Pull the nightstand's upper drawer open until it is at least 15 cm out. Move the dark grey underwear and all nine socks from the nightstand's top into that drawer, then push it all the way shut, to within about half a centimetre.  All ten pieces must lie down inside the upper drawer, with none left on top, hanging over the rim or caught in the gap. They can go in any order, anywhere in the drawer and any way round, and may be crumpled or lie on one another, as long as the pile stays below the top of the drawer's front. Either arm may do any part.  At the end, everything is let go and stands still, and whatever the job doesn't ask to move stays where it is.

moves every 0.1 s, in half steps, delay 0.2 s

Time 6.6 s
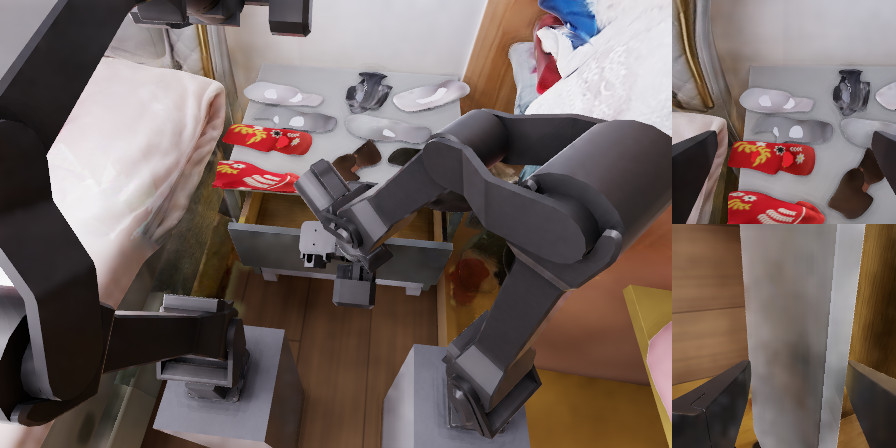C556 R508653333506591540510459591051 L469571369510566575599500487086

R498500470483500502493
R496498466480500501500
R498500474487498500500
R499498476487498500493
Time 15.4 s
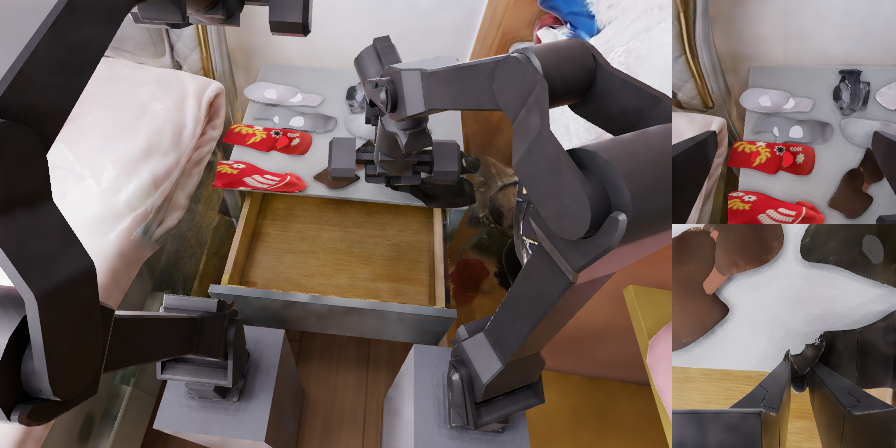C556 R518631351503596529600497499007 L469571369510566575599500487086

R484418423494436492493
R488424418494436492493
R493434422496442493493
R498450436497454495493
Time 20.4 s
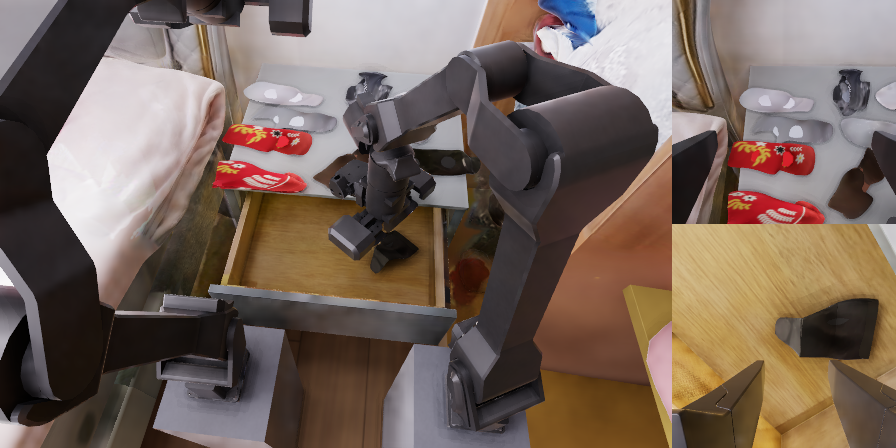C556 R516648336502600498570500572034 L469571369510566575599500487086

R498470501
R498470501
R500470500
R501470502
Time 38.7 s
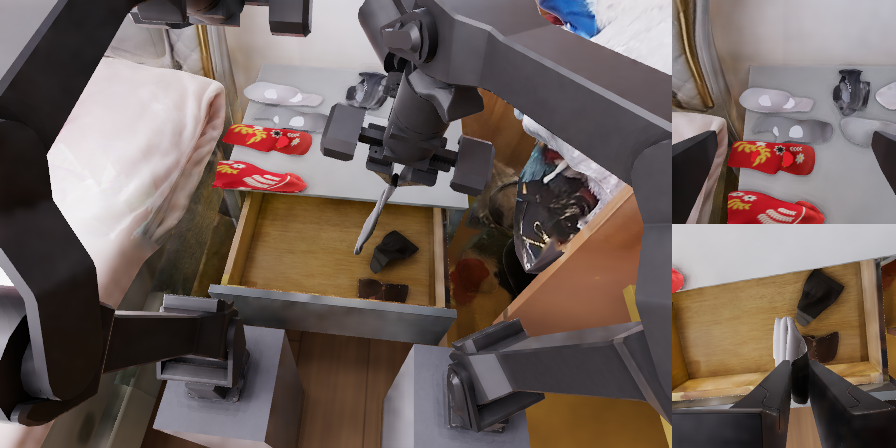C556 R516606331494597522596511476007 L469571369510566575599500487086

R497592542486502496493
R502632546483500493493
R508656536480500492493
R517664520478500493493
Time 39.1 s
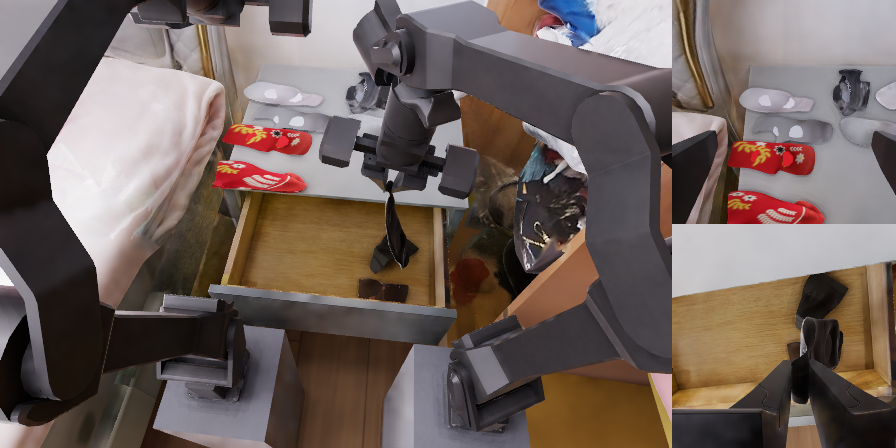C556 R516619337497599516596507474007 L469571369510566575599500487086

R522652502479500495493
R519622490483500498493
R514576488490500498493
R506532494
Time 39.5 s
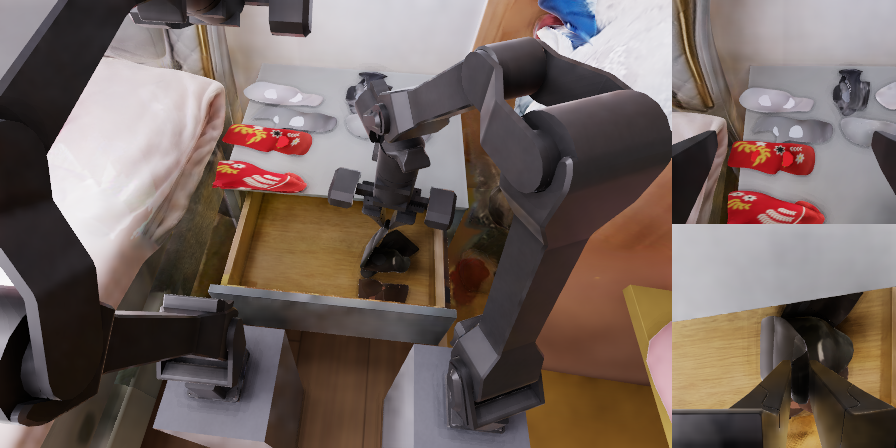C556 R519649339500600502597500474007 L469571369510566575599500487086

R502508499
R501504497
R503502496
hold
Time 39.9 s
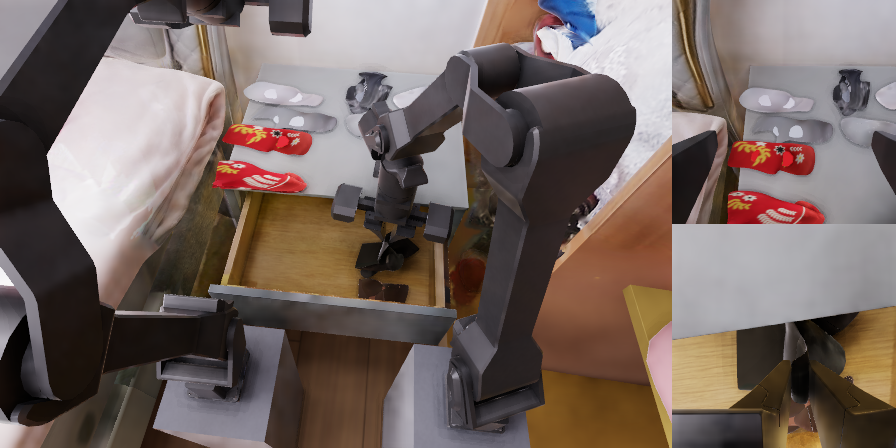C556 R520655339500600499597500474007 L469571369510566575599500487086

R502504499
R502502499498500501527
R502500499498500501527
R500500500500500500523
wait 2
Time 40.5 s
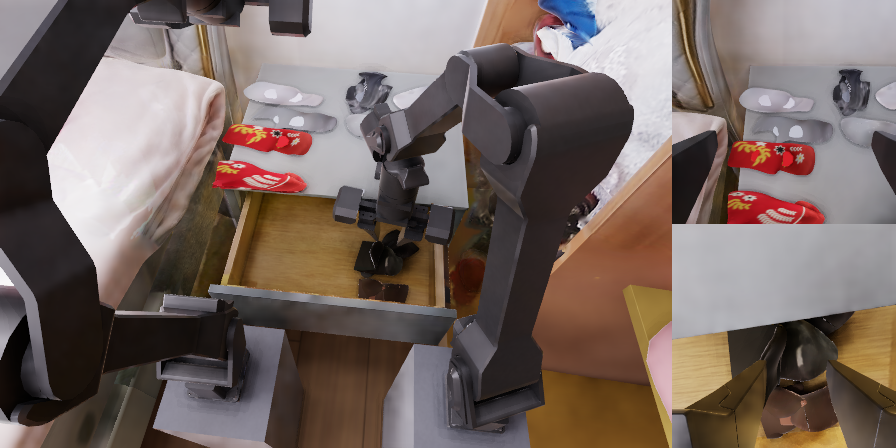C556 R520656338500600498597499474032 L469571369510566575599500487086

hold
hold
R500488500
R500478500
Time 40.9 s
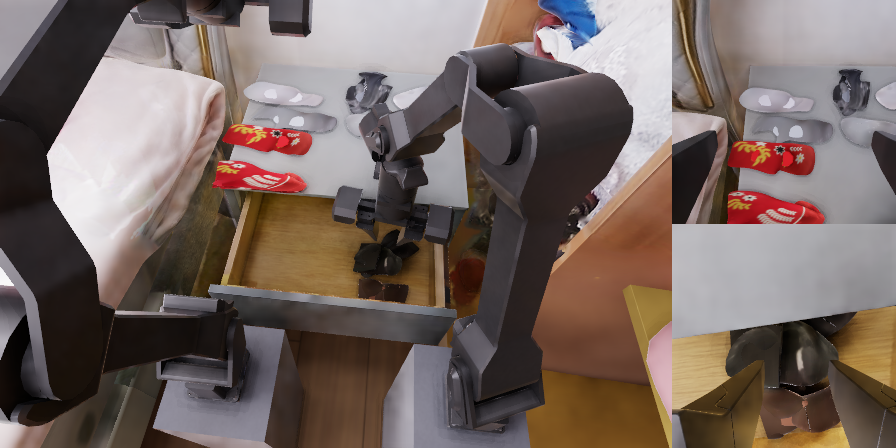C556 R520656338500600499597499474035 L469571369510566575599500487086

R501472502
R500470500
R498470501
R500470500
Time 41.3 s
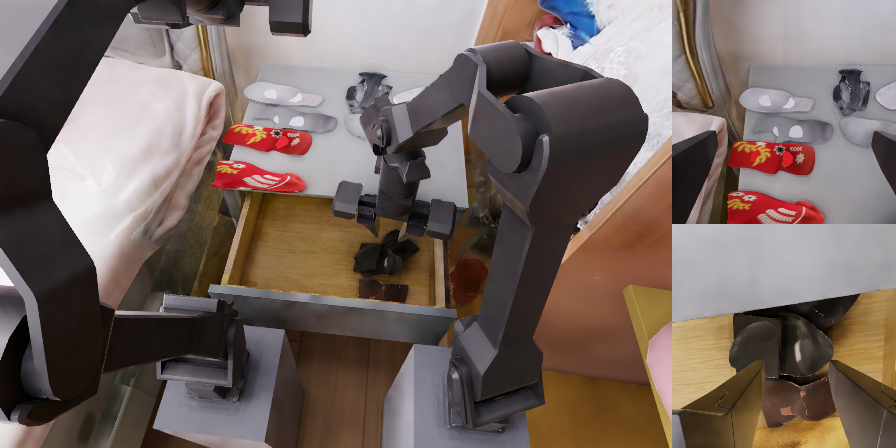C556 R520652338500600499597499474035 L469571369510566575599500487086

R500470500
R501470502
R498470501
R500470500
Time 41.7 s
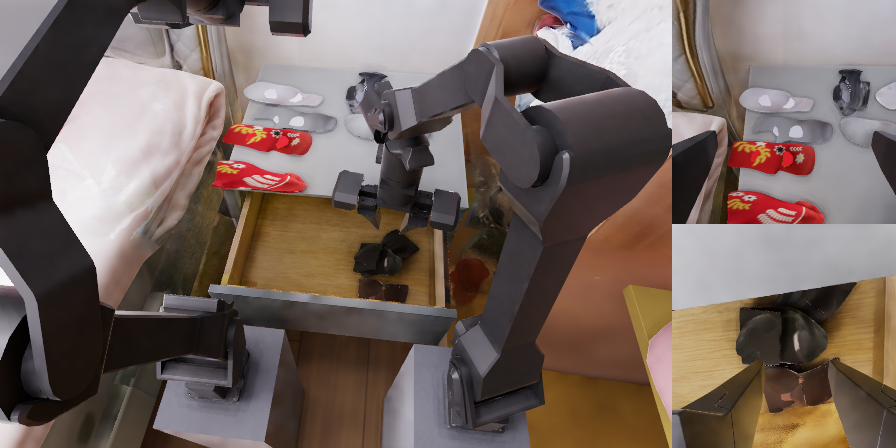C556 R520646338500600499597499474035 L469571369510566575599500487086

R498470501
R501470502
R500484500
R500494500
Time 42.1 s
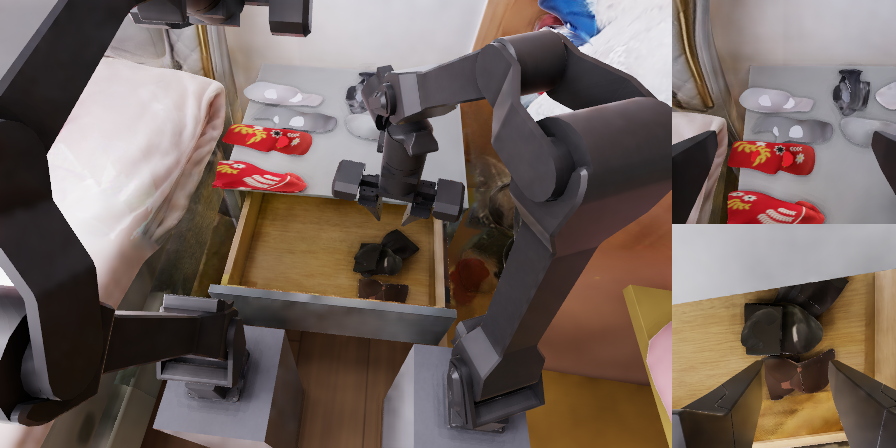C556 R520641338500600499597499474035 L469571369510566575599500487086

hold
hold
R499498507
R493494526504500498500
R488488549507500496500
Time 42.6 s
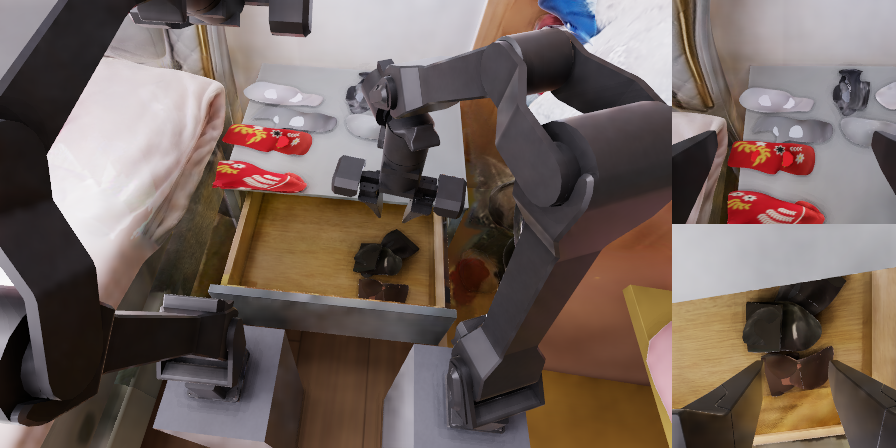C556 R520638339500600499597499474035 L469571369510566575599500487086

R482484573510500497500
R476482592512500496500
R471480604515500494500
R469480609515500494500
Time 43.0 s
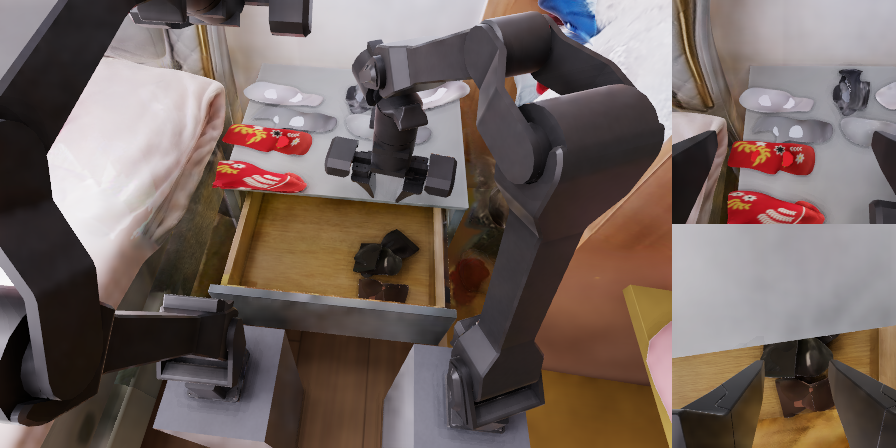C556 R517636350502600504597499475035 L469571369510566575599500487086

R468482610518500495500
R467484608516500496500
R467486601516500496500
R469490591516500496500
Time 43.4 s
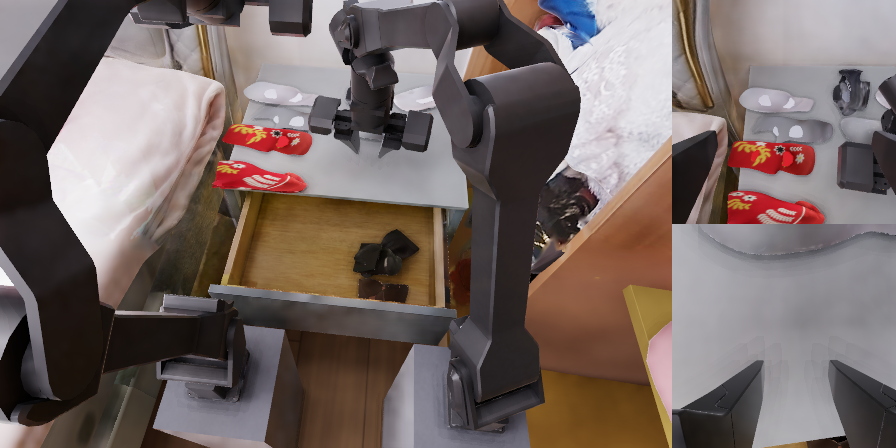C556 R511633372506599515597498474035 L469571369510566575599500487086

R473494578514500497500
R479496563512500496500
R483498545508500498500
R489498526
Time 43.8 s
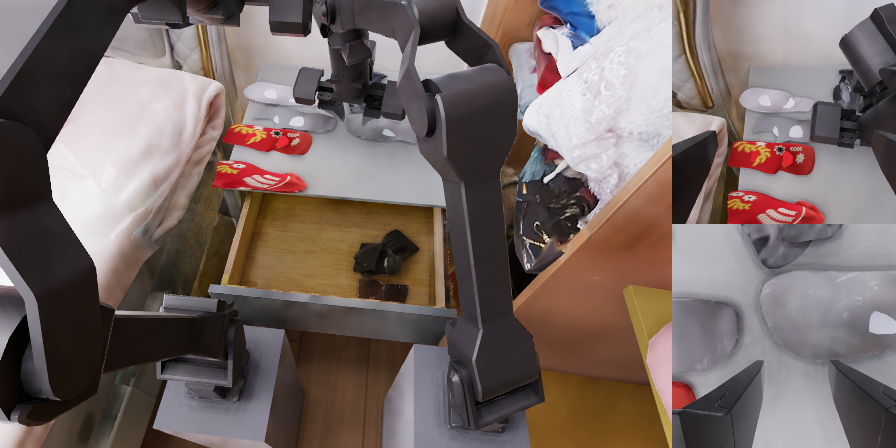C556 R506632387508597524597498474035 L469571369510566575599500487086

R494500510
hold
hold
hold
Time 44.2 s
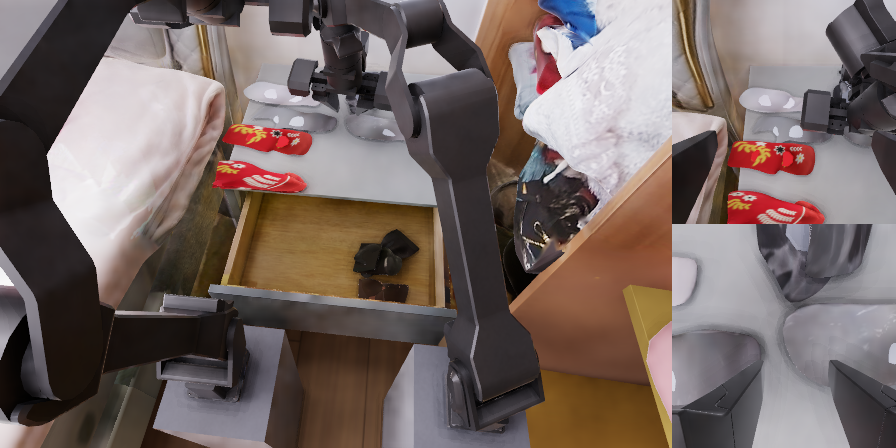C556 R504632394509596527597498474035 L469571369510566575599500487086

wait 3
R504510503
R501518506
R501522506
R500518504
R500516504
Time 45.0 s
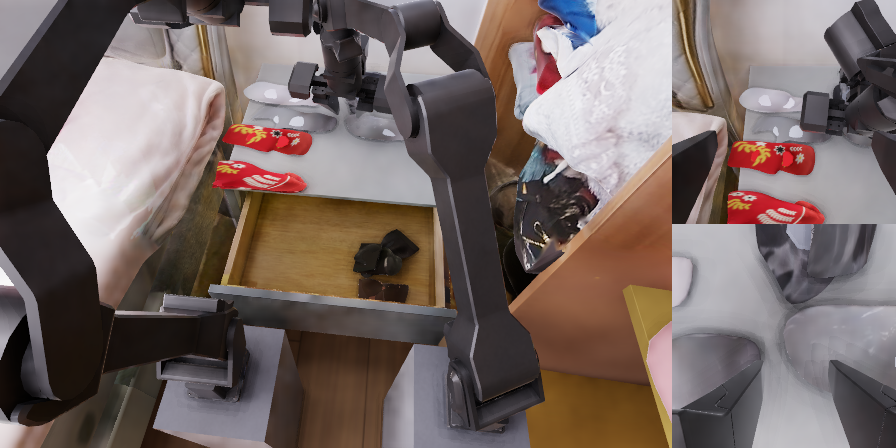C556 R504634394509596527597498474035 L469571369510566575599500487086

R502514504
R502510504
R501510502
R499510503
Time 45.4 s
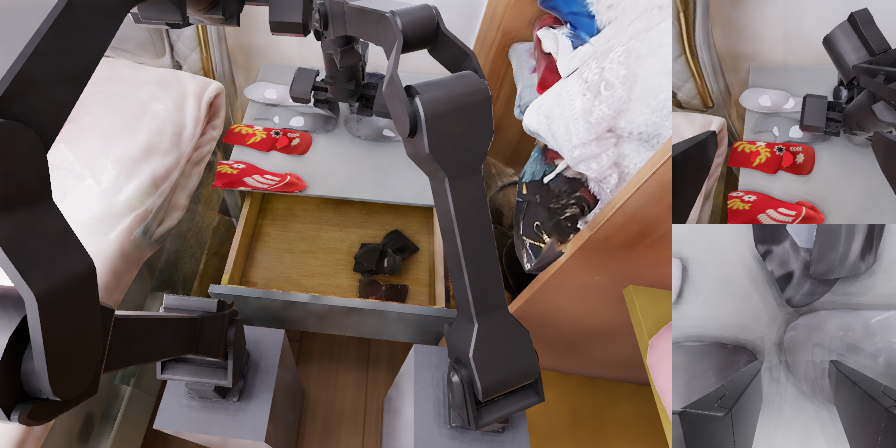C556 R504637395509596527597498474035 L469571369510566575599500487086

R500510504
R502508504
R503504501502500499465
R500504500502500499465
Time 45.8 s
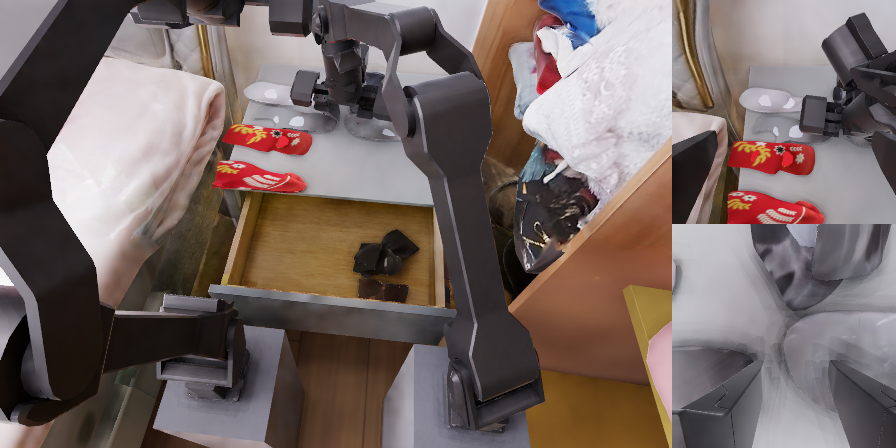C556 R504639396509596527597498474035 L469571369510566575599500487086

R499504498500500500481
R501506497497500499493
R501504497497500499493
R501504497498500501493
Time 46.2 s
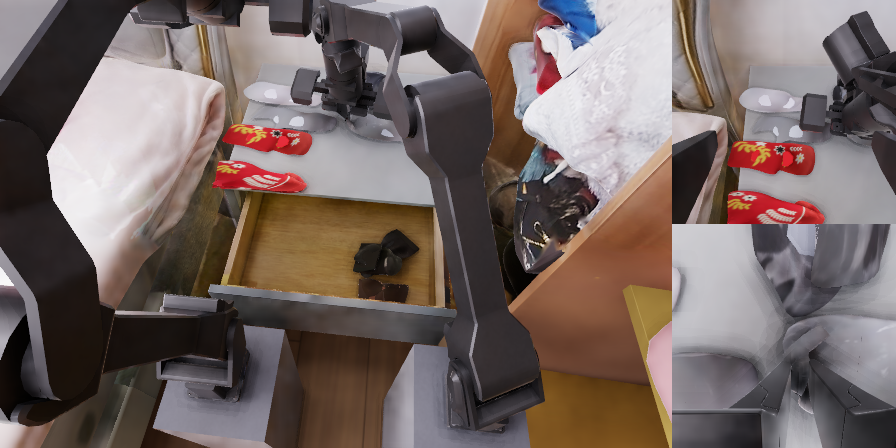C556 R504638396509595529597499474007 L469571369510566575599500487086

R501492497
R500478500
R501472502
R499478503
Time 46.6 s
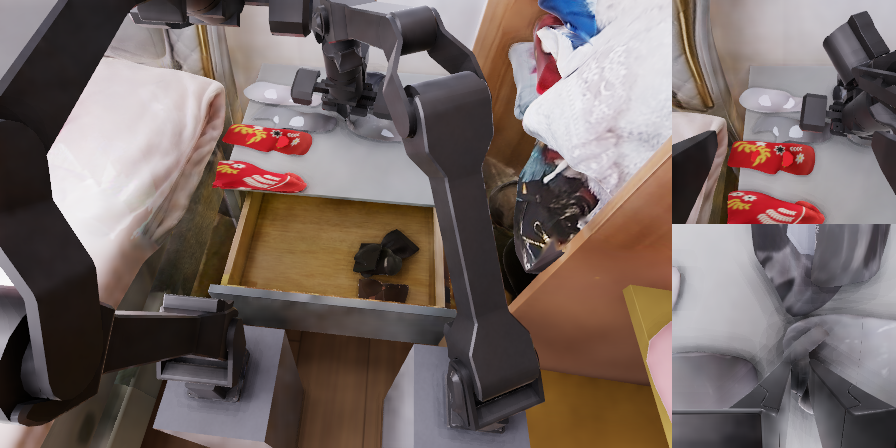C556 R504638396509596528597498474007 L469571369510566575599500487086

R499488503
R499492503
R497492504
R497492504
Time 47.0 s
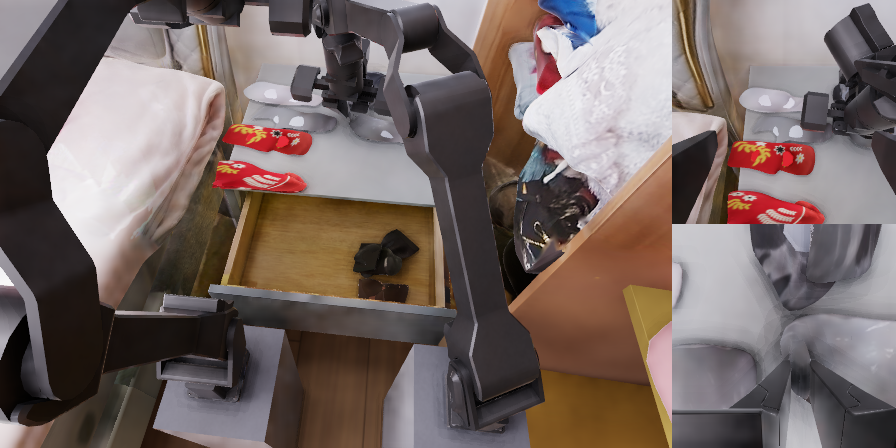C556 R504636395509596526597498474007 L469571369510566575599500487086

R499494503
hold
hold
hold
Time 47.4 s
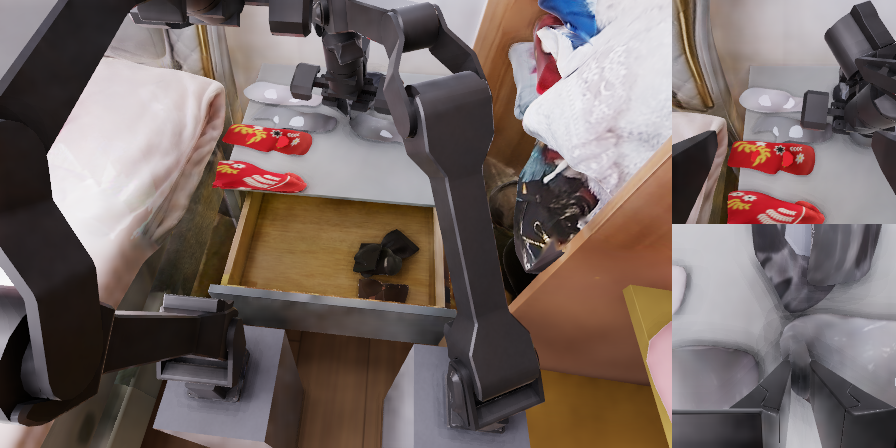C556 R504635396509596527597498474007 L469571369510566575599500487086

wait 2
R500496496
R499484485499496498493
R497468468498490501493
R499452451498484501493
R499442435496480502493
R501436420496476502493
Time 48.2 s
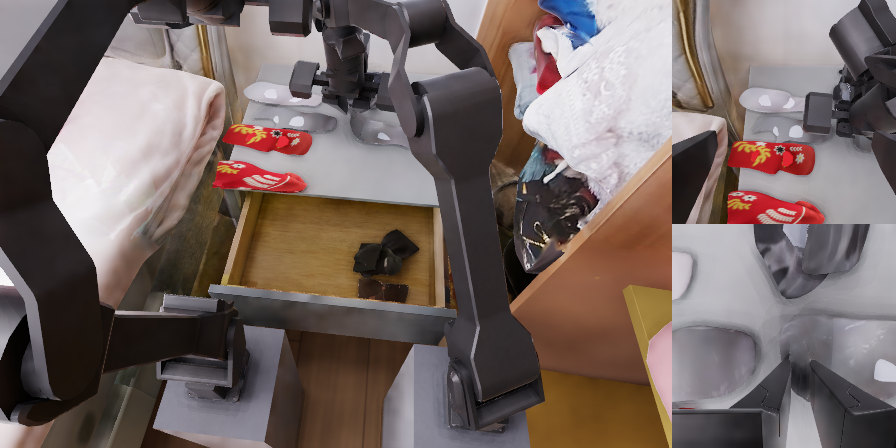C556 R504631392508596527598498478007 L469571369510566575599500487086

R504436405495474503493
R506438392495472503493
R511444383495470503493
R513452380496470502493
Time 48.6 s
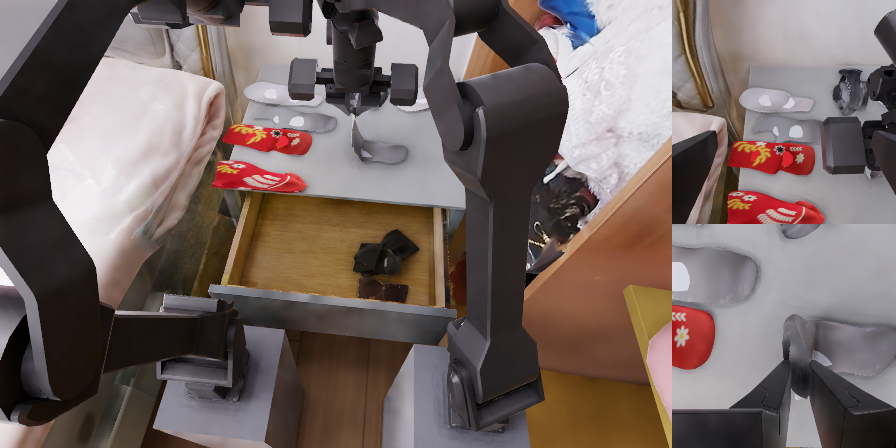C556 R505617375502597525600500494007 L469571369510566575599500487086

R515464379496470502493
R518474380497470504493
R519486386497472504493
R519496395497476504493
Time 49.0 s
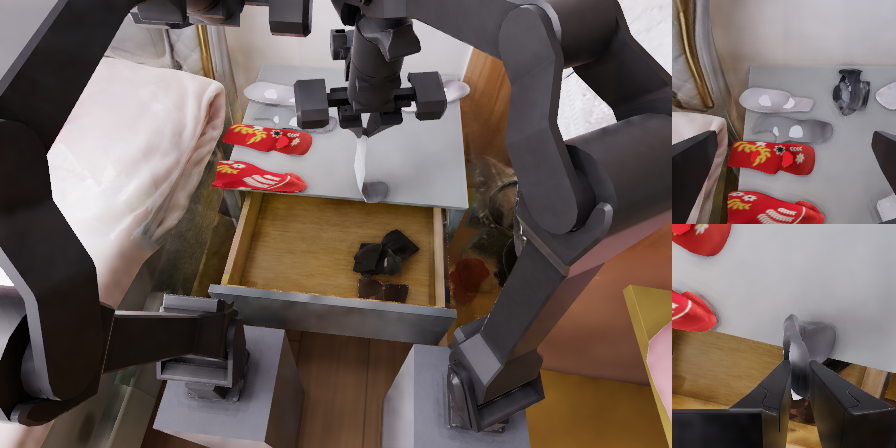C556 R507608354496597523599501512007 L469571369510566575599500487086

R516502410497478504493
R514506427499482503493
R510506447498486501493
R506504468498492501493
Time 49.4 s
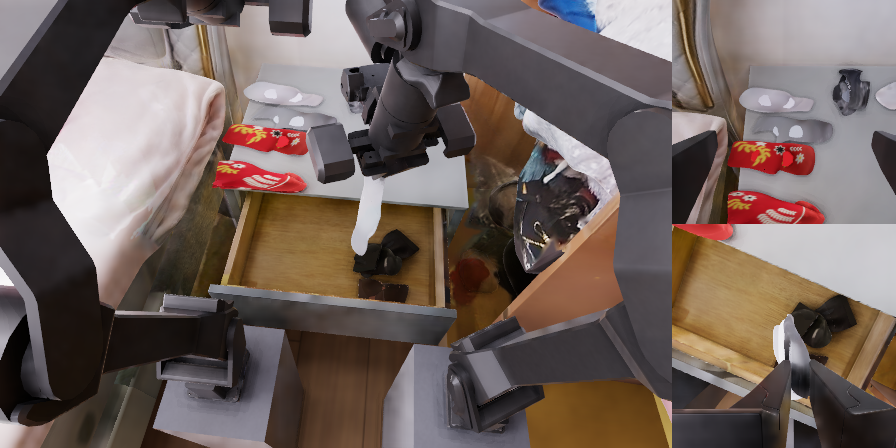C556 R511606332489597520595505531007 L469571369510566575599500487086

R502502487
hold
hold
hold
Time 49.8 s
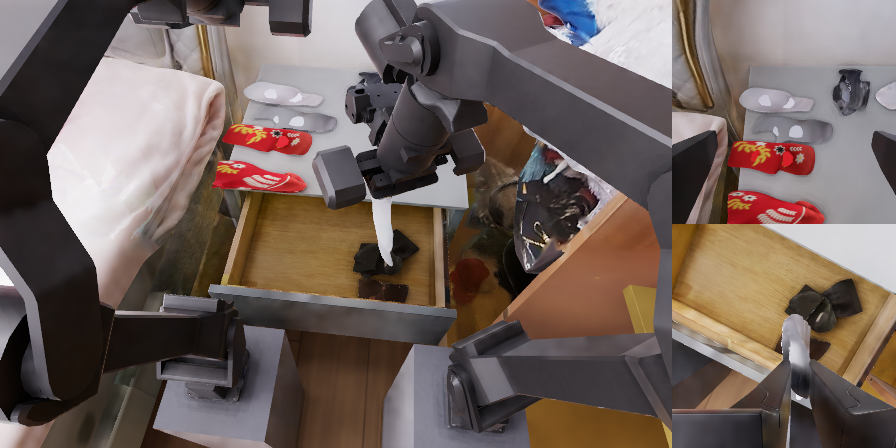C556 R512606326487598518593506536007 L469571369510566575599500487086

hold
hold
hold
hold
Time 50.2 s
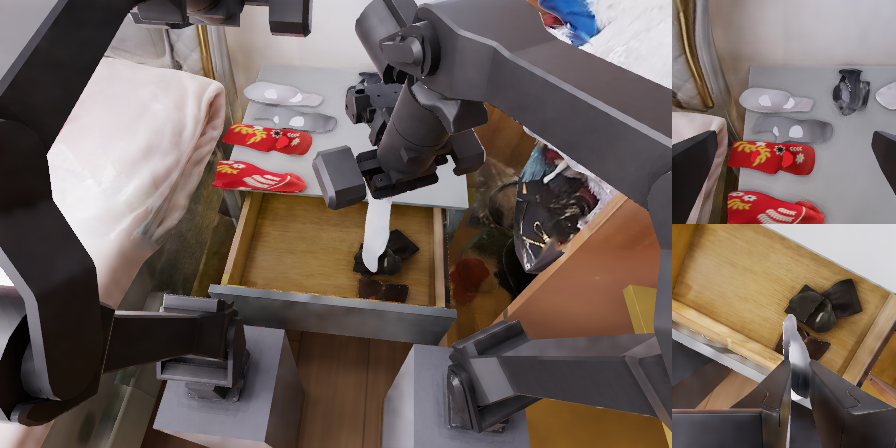C556 R512606326487597518593506536007 L469571369510566575599500487086

hold
hold
hold
hold
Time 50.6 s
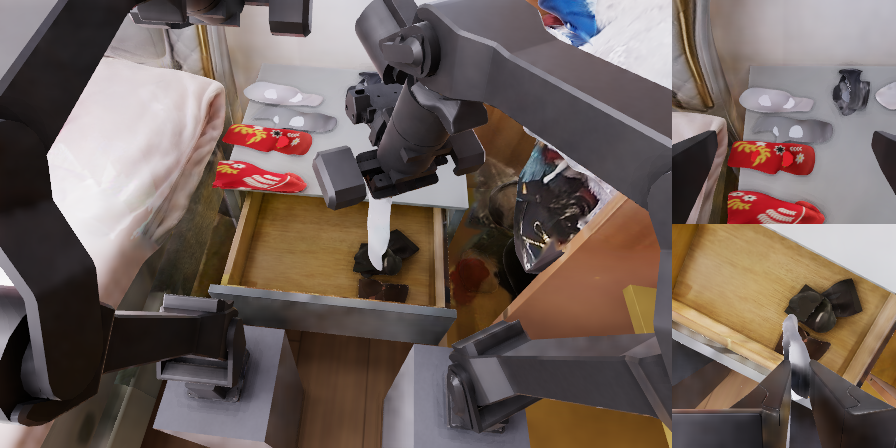C556 R512607326487597518593506536007 L469571369510566575599500487086

hold
R494512506
R480546517494500497493
R465592523487500493493
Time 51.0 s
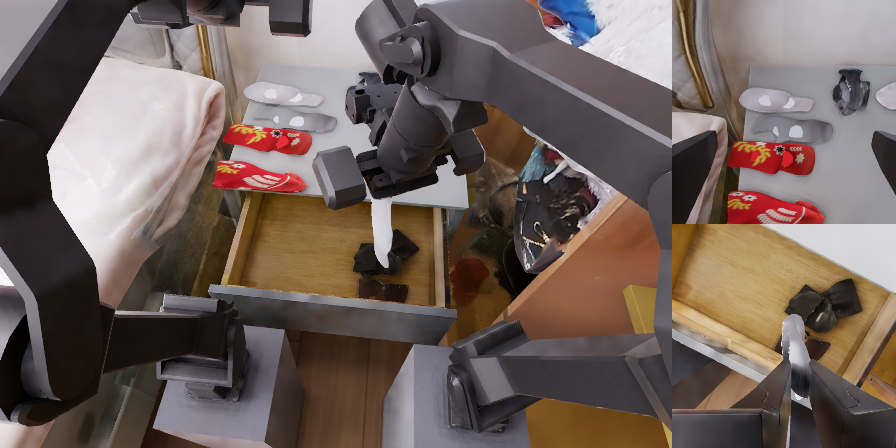C556 R512607326487597518593506536007 L469571369510566575599500487086

R456632519484500491493
R455656505482500487493
R464662487481500485493
R476648472484502486493
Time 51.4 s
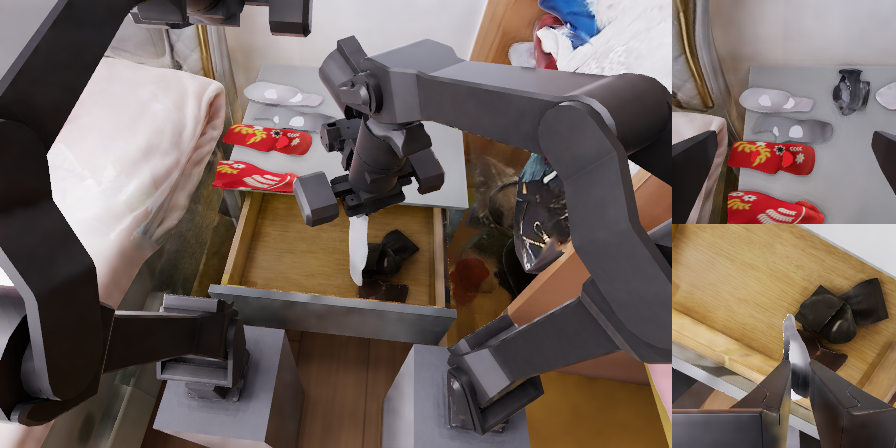C556 R505627330492599510593504536007 L469571369510566575599500487086

R487618466487500489493
R496574475492500493493
R499530489
R499506498
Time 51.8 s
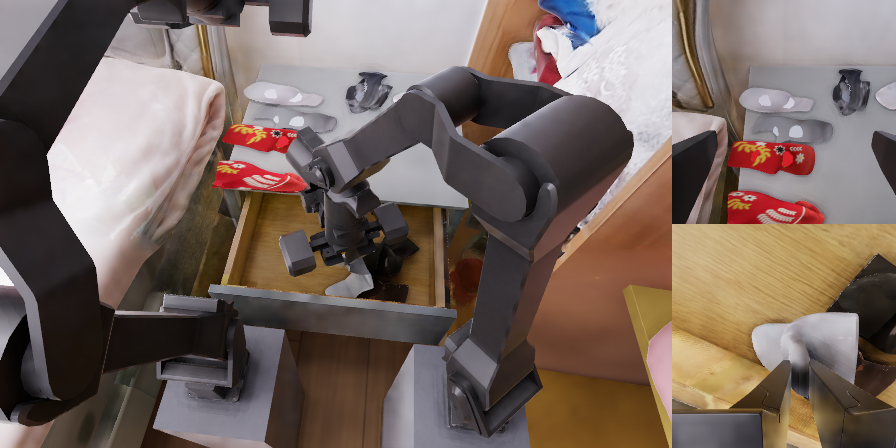C556 R501652325500600500593500536007 L469571369510566575599500487086

hold
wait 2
R502502499500500500527
R500502500500500500527
R502502499500500500523
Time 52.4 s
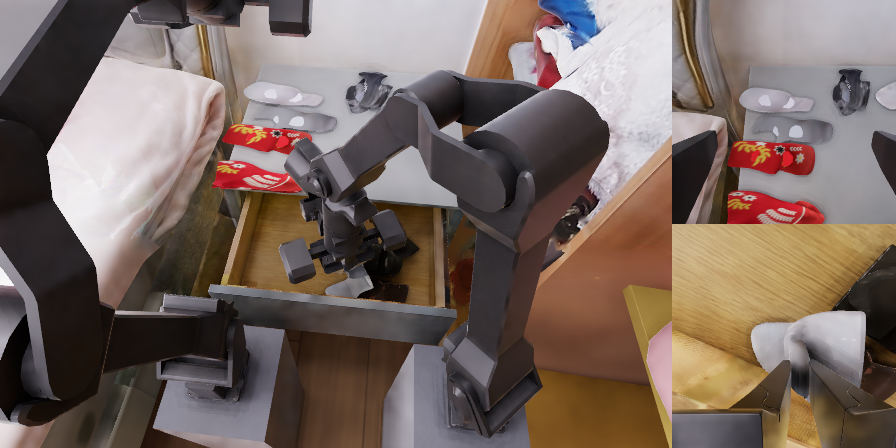C556 R501655324501600499593500536007 L469571369510566575599500487086

hold
hold
hold
hold
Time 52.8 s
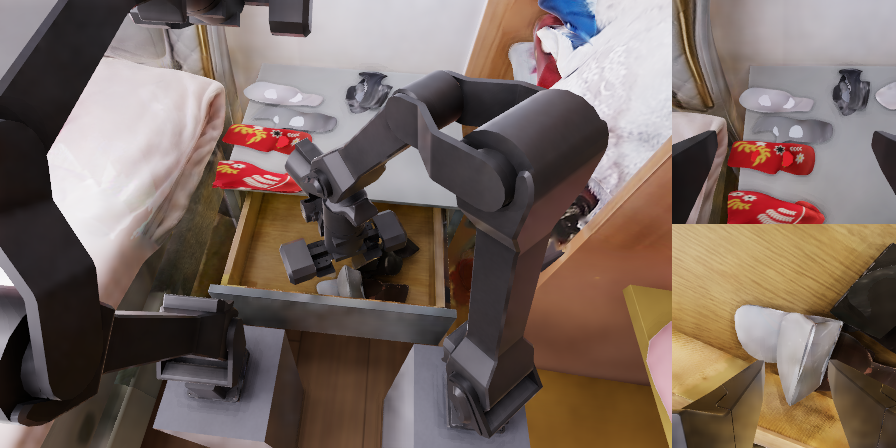C556 R501656324501600499593500536034 L469571369510566575599500487086

R500488500
R500478500
R498470501
R500470500
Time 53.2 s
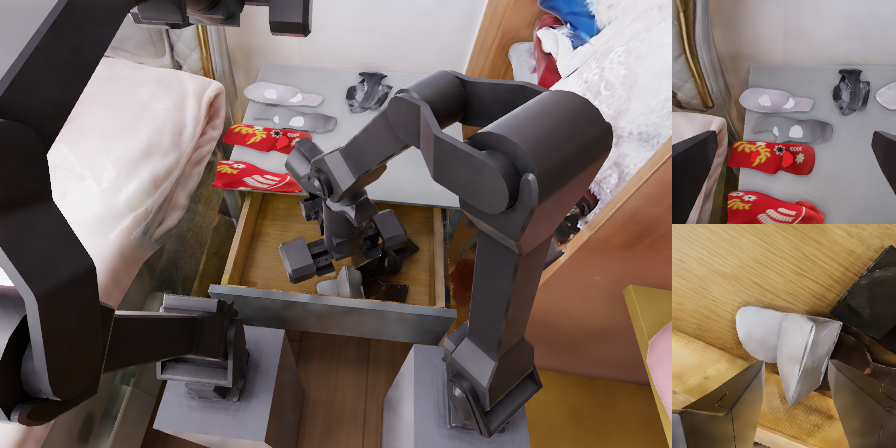C556 R501654324501600499593500536034 L469571369510566575599500487086

R498468501
R498470501
R499476503
R501476502
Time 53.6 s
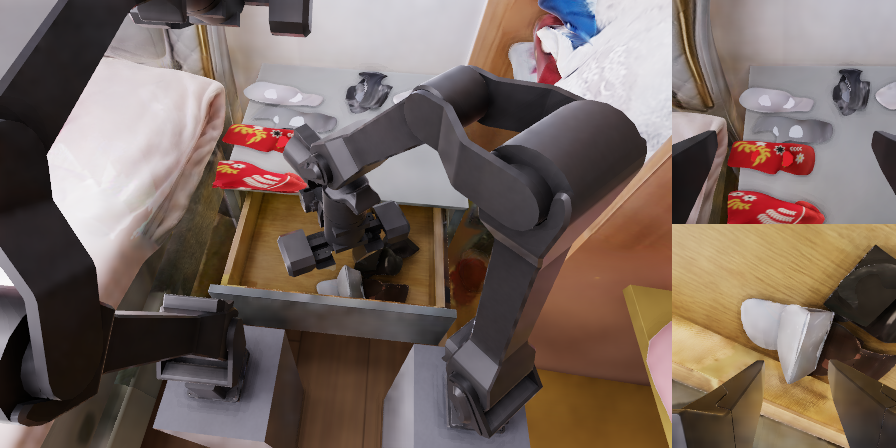C556 R501648324501600499593500536034 L469571369510566575599500487086

R500474500
R500470500
R500470500
R499476503
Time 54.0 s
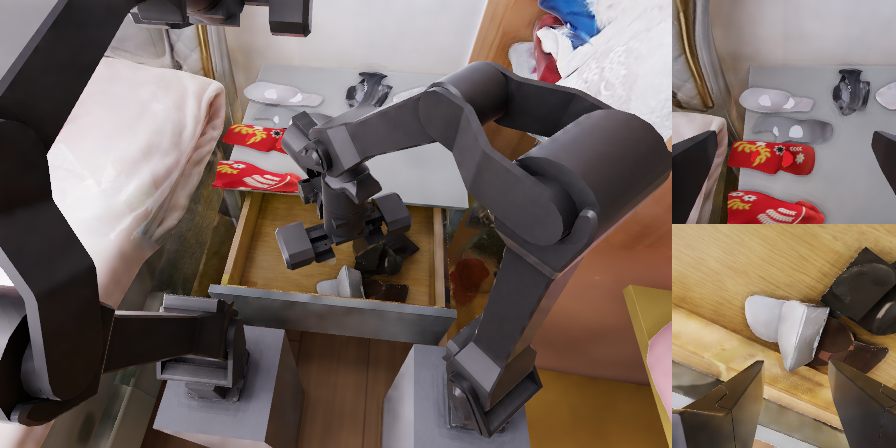C556 R501643324501600499593500536034 L469571369510566575599500487086

R498488501
hold
hold
hold
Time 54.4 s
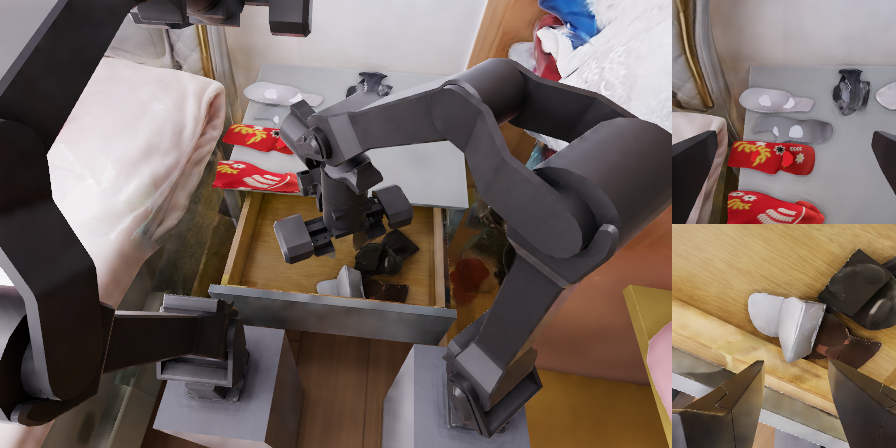C556 R501640324501600499593500536034 L469571369510566575599500487086

R498498508
R495494525503500501500
R492490549505502504500
R490484575506502508500
R492482597507500510500
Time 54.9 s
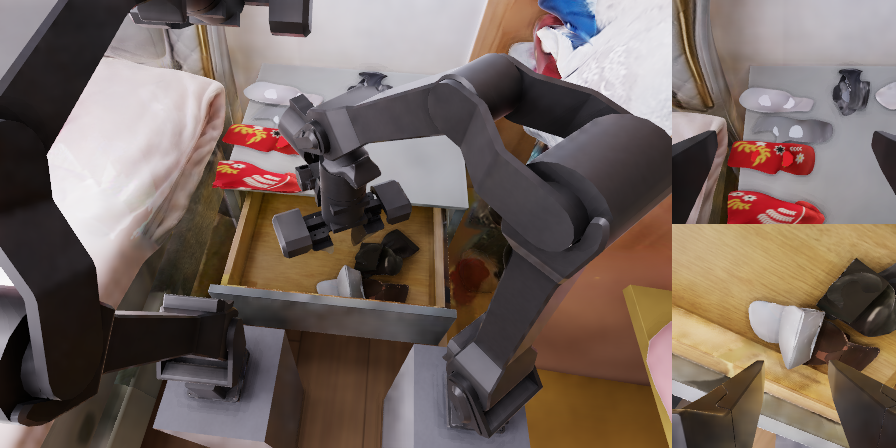C556 R500639327500600500594500535034 L469571369510566575599500487086

R495480616510500511500
R506480630512500510500
R520480641514500509500
R534482645515500508500
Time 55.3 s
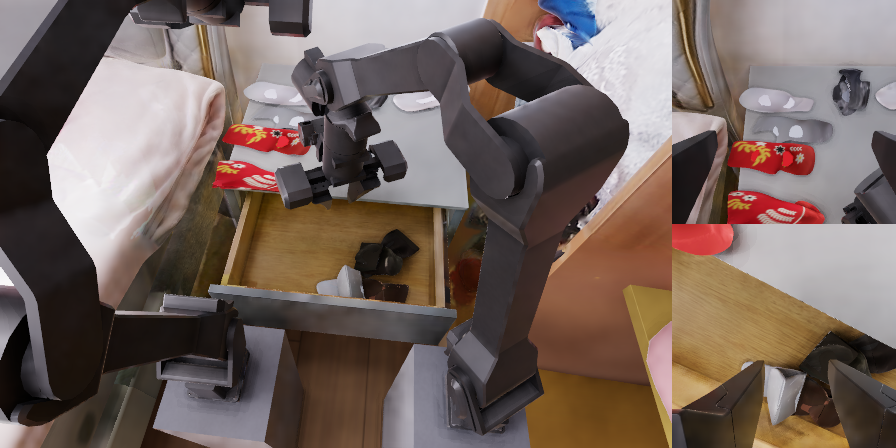C556 R499636348494600506594503535034 L469571369510566575599500487086

R550484646517500507500
R561486642519500506500
R571490630518500504500
R578492617517500502500
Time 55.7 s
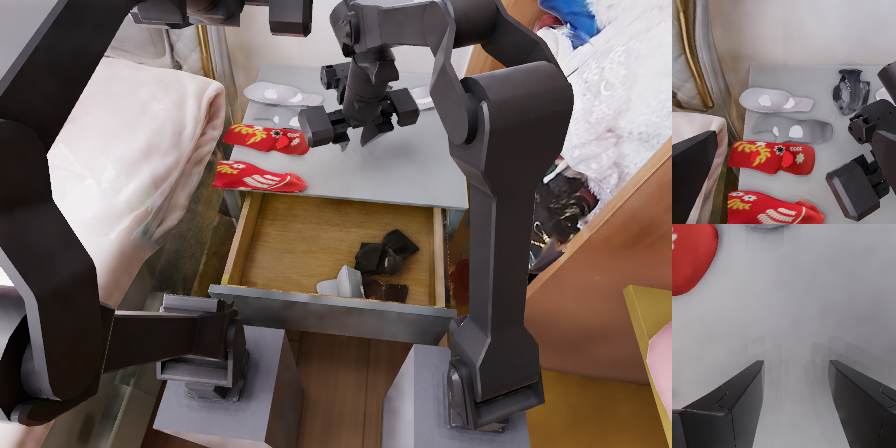C556 R505633373490598515594504535034 L469571369510566575599500487086

R581494602516500501500
R577494586514500501500
R567496566512500501500
R551500545509500500500
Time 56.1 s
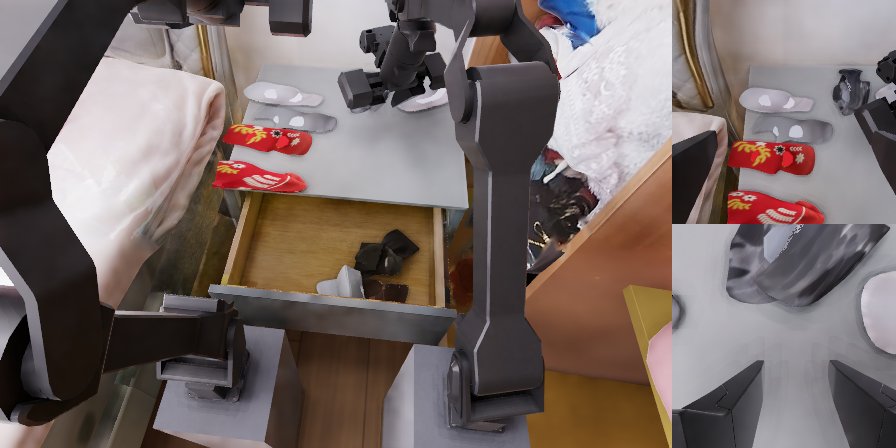C556 R522632399488595528594502535034 L469571369510566575599500487086

R529500525
R512502510
hold
hold
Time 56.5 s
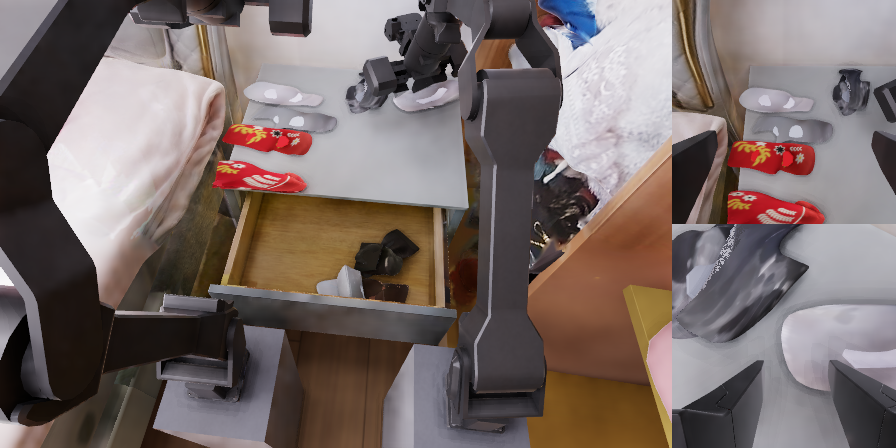C556 R531632407488594533594500535034 L469571369510566575599500487086

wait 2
R497508504
R497516506
R497522506
R497518506
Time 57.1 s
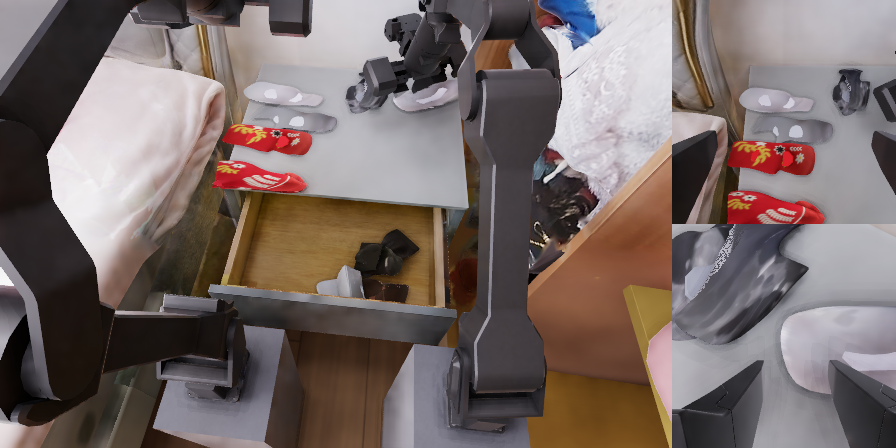C556 R531633408488594532594500535034 L469571369510566575599500487086

R498518505
R498516505
R497510504
R499508503
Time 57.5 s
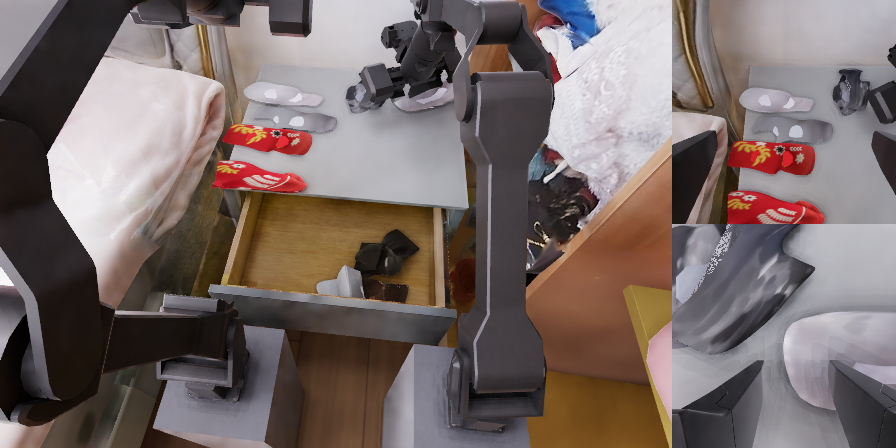C556 R530637409488594532593500536034 L469571369510566575599500487086

R497508504
R500510504
R499510503
R499504503502498499466
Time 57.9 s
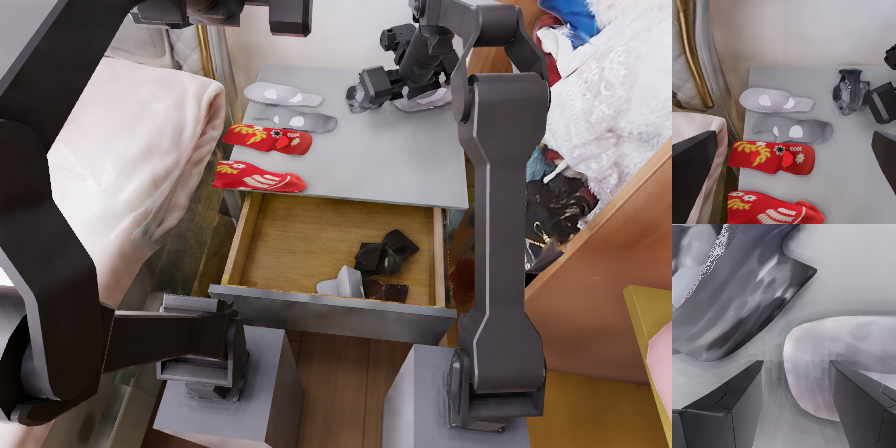C556 R530638409487594533593500536034 L469571369510566575599500487086

R502504499499498498466
R499504498499500498481
R501504497498500501493
R501506497498500501493
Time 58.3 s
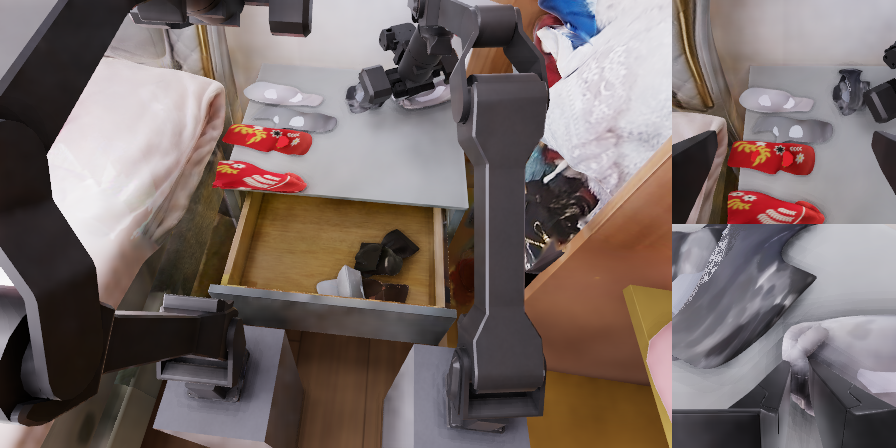C556 R530638410488593534593500536007 L469571369510566575599500487086

R499504498499500498493
R499492498
R501480497
R500474500
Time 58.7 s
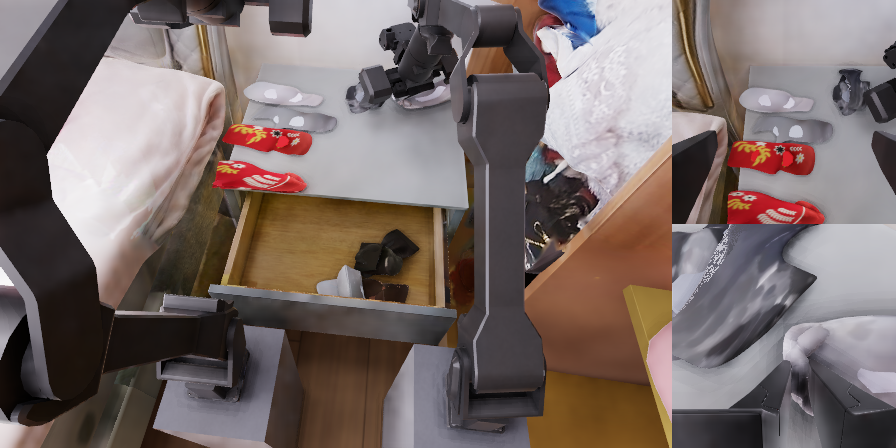C556 R530638410488593534593499536007 L469571369510566575599500487086

R499480503
R499488503
R501494502
R501494502
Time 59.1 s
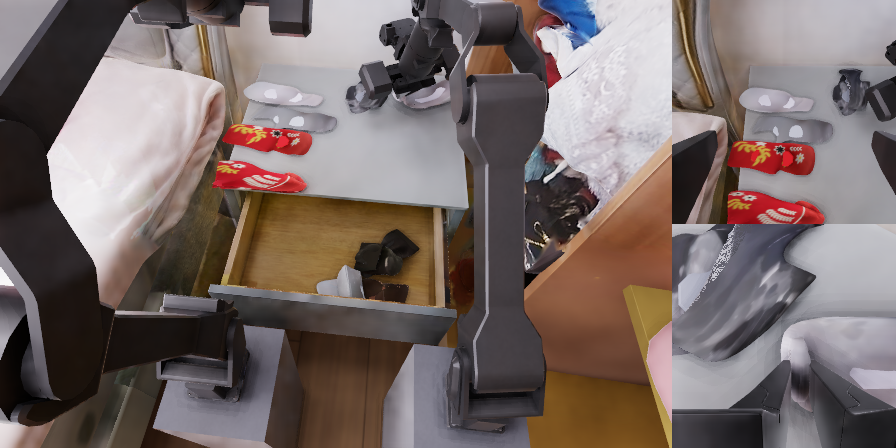C556 R530636410488594532593500536007 L469571369510566575599500487086

R499492503
R499492503
R499494503
hold
hold
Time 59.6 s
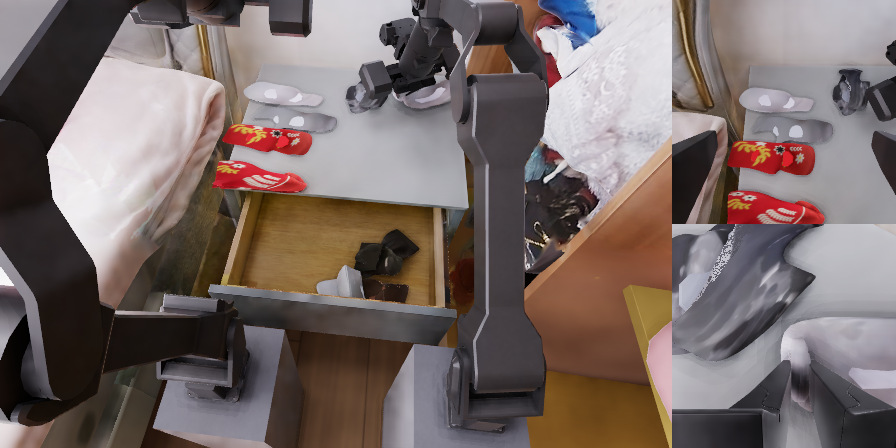C556 R530635410488594532593500536007 L469571369510566575599500487086

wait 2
R497498495498502501493
R489482483497506504493
R477466465496510505493
R466450444494516506493
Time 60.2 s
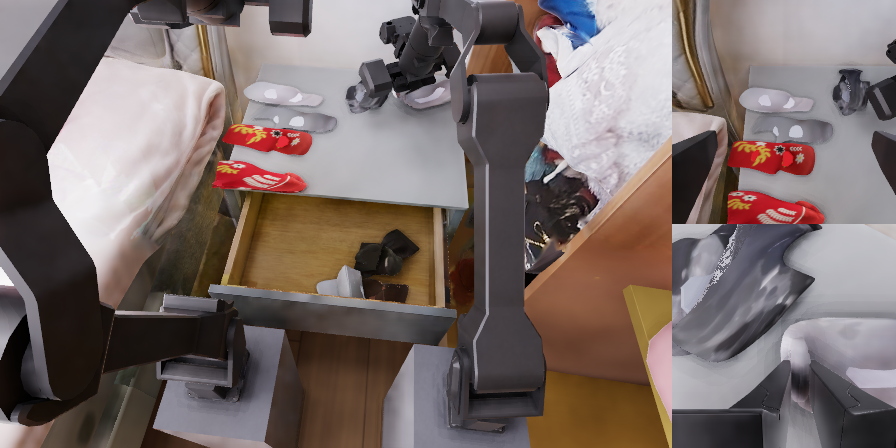C556 R530635410488594532593500536007 L469571369510566575599500487086

R458440425492522506493
R456434408491526509493
R457434389490528507493
R460436374489530508493
